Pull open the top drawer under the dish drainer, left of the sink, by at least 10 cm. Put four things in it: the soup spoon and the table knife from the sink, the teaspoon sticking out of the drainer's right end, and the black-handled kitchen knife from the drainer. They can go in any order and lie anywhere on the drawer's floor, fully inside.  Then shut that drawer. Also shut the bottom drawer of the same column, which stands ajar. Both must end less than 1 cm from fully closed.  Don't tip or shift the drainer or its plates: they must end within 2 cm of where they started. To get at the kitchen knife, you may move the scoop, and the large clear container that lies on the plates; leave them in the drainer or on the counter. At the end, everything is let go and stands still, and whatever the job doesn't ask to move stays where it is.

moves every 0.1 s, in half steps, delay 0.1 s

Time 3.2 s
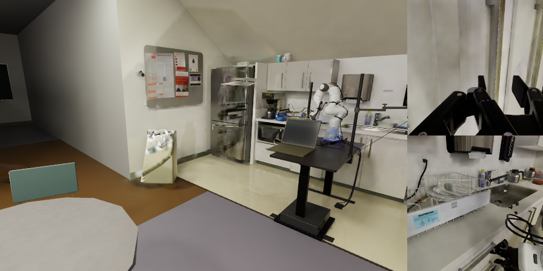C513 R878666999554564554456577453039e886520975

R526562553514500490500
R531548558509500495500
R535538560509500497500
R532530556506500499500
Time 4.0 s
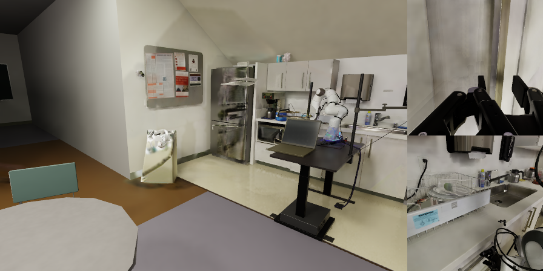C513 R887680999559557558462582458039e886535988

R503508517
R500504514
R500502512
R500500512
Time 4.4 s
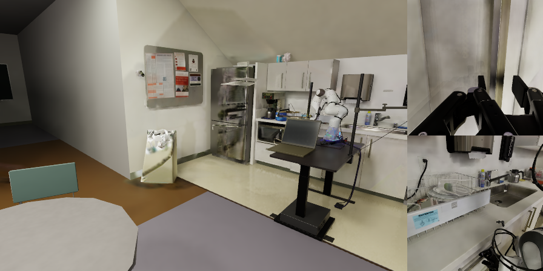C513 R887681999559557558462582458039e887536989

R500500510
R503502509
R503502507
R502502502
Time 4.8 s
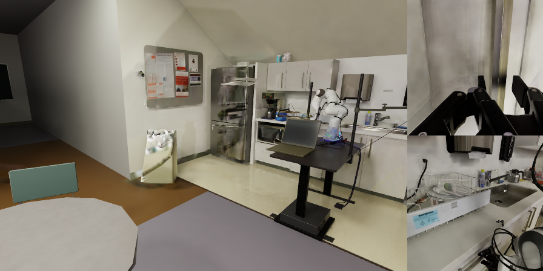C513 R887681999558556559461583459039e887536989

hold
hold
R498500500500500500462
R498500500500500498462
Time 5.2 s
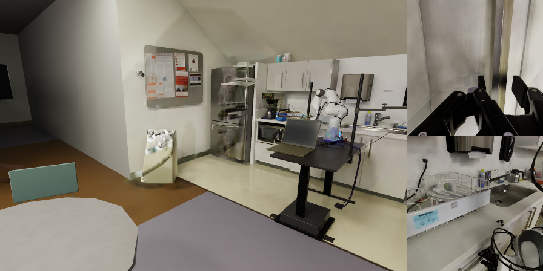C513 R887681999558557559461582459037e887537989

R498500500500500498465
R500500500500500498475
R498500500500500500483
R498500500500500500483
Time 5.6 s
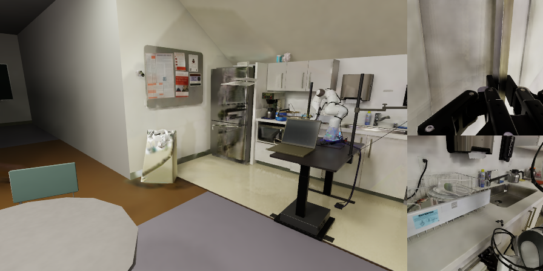C513 R888681999558557559461582459018e887537989

R498500500500500500483
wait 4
R484500485
R472500471
R448500447
R425500423
R404500402
R392500388
R387500383
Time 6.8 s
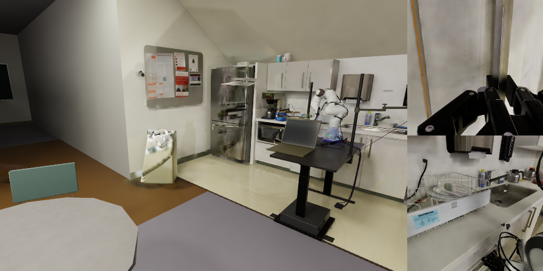C513 R882681999558556559461583460018e884536989

R389500385
R394500392
R399500397
R409500407
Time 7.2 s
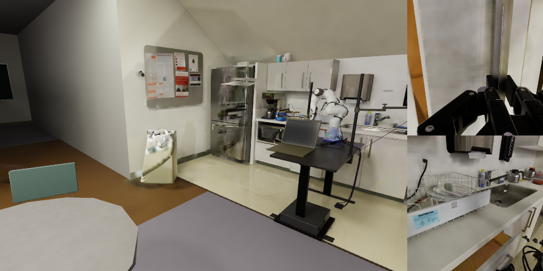C513 R869681999558556559461583460018e876536987

R416500416
R428500428
R439500438
R453500452
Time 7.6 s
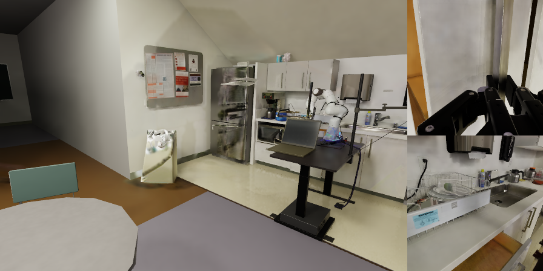C513 R859681999558556559461583460018e871536986

R461500463
R472500473
R477500478
R479500480
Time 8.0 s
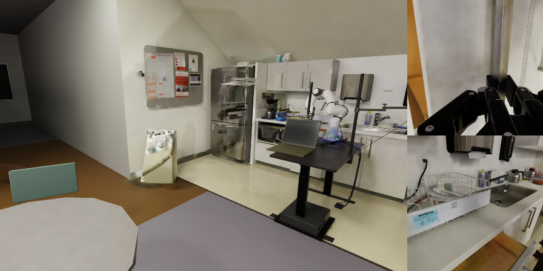C513 R856681999558556559461583460018e869536985

R481500481
R481500481
R481500481
R480500483
R482500483
R484500485
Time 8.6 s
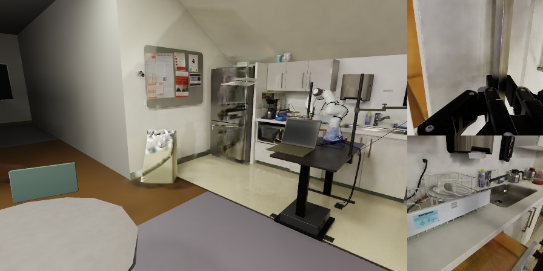C513 R855681999558556559461583460018e868536985

R484500485
R484500485
R484500485500500500519
R484500485500500500519
R482498483500500500519
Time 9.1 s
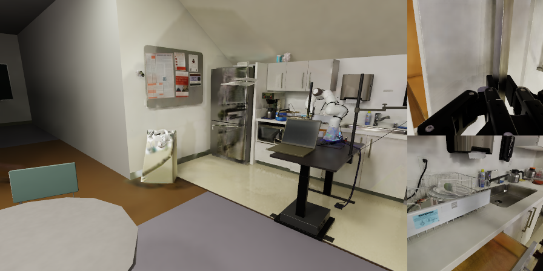C513 R855681999558556559461583460022e868536985

R490496488500500498511
R493484483
R492472476501504496500
R485442469494506497500
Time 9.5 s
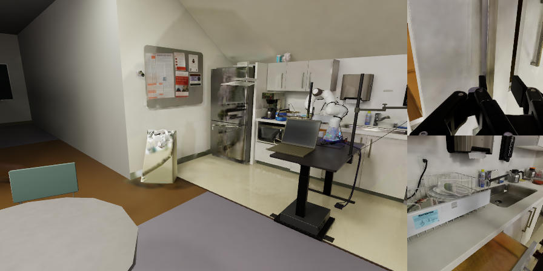C513 R851682999555558560460582458037e867536985

R483414467492508499500
R500366490477512504500
R524330512462516512500
R562308532449518518500
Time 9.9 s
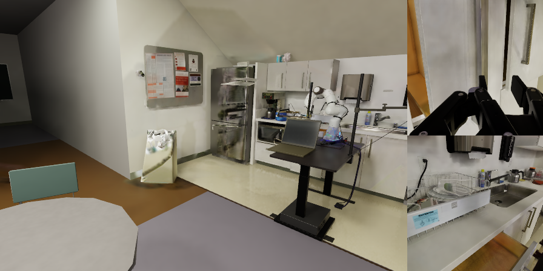C513 R843674999556564552454576455037e869529979

R594300543444520523500
R638324534457516526500
R665356520472514526500
R692398500482512523500
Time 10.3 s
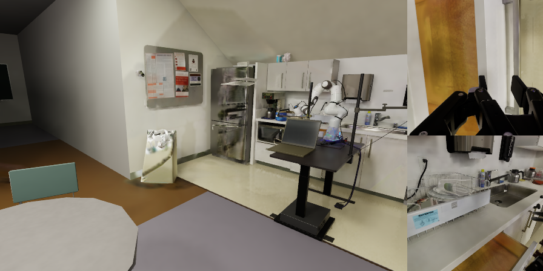C513 R852649999549584524436553444037e882510958

R705428486488512522500
R711446483490512523500
R709454482492512523500
R703456486492512525500
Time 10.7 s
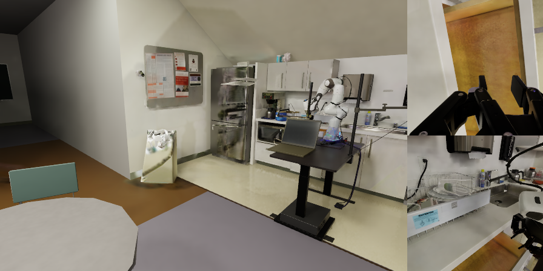C513 R879638999538592512424538447037e883502937

R697458487492512525500
R691462486492512527500
R687466485492512527500
R683472480491512529500
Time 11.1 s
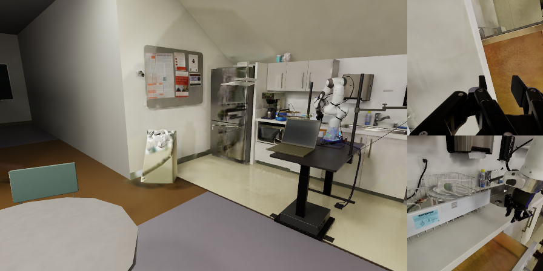C513 R909633999526597505415525453037e886501931

R682474476489512531500
R681482468490508527500
R680488464490504523500
R677498455493500517500
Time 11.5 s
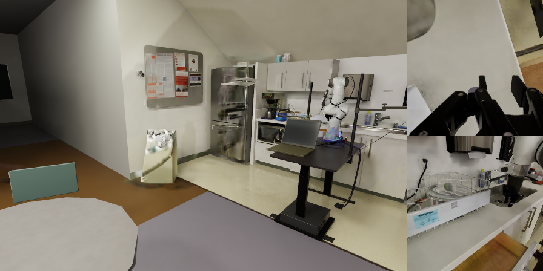C513 R937629999513599500409512459037e893501931

R674502449494496513500
R670508438496494512500
R667510431496492510500
R666512423498492510500
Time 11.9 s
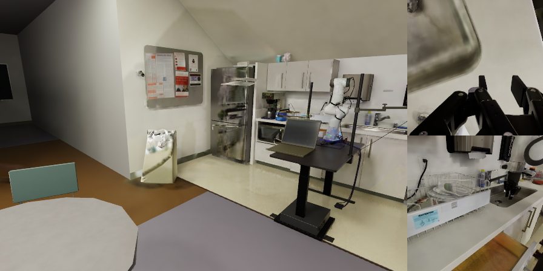C513 R964629999509600499409507460037e900502935

R667514419498492510500
R667516417498492510500
R667516417498492510500
R667516419500492510505
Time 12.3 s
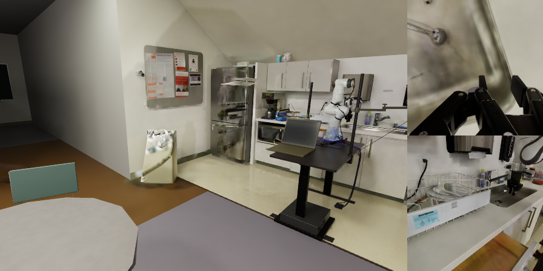C513 R989631999506600498409505458037e909504938

R668516421500492510505
R670518422500492510500
R672518422501492508500
R666536423501492508500
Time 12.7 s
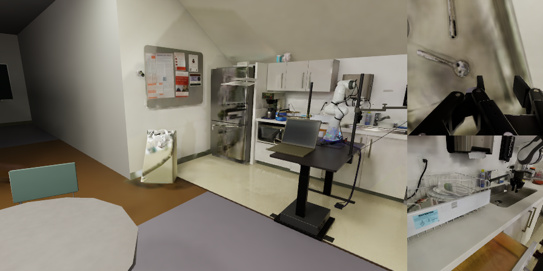C513 R999633992504600498410503456042e921509942

R662554424502492511500
R631588438503492509500
R607616450501492506500
R572636467501494506500
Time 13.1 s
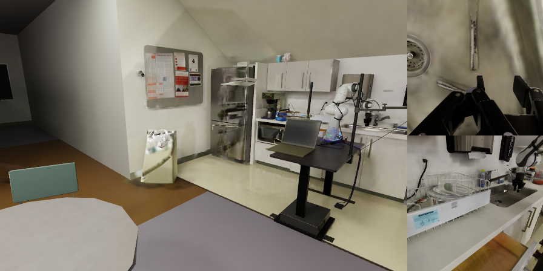C513 R999641980502600498411501455042e935518946

R554642480504494503500
R540632488504496501500
R536618490506496501500
R532596489506496499500
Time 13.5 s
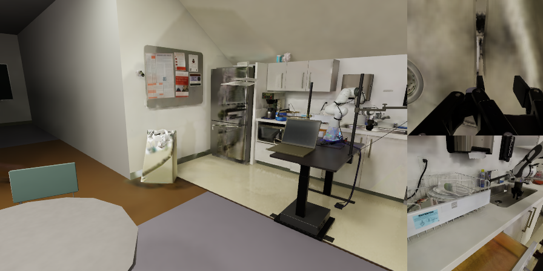C513 R999663976499600497411498454042e947530950

R532580489506496499500
R530560489506496499500
R528548492506496499500
R523532494506498499500
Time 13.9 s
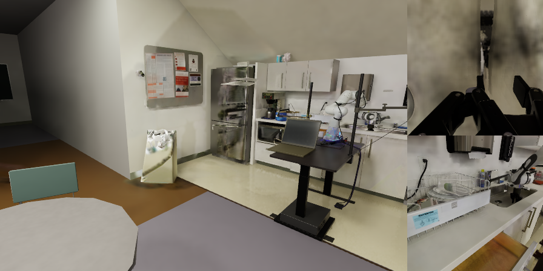C513 R999677975499600497411498454042e953539951

R521520495506498499500
R519508495506498499500
R517498495506496499500
R515494494506496499500
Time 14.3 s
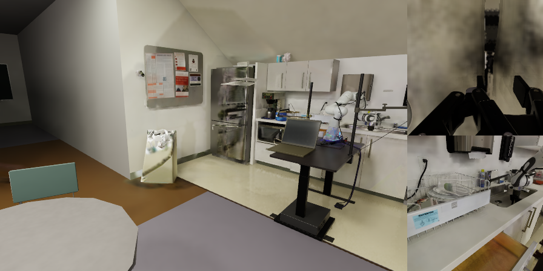C513 R999681975499600497411498454042e955542951

R513494494506496499500
R513494494506498499500
R511494494
R511494494
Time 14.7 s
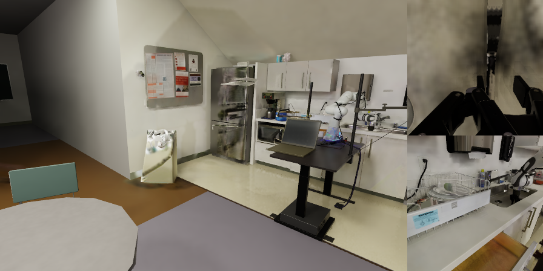C513 R999681975499600498411498454042e956543951

R507496495
hold
hold
R497500504
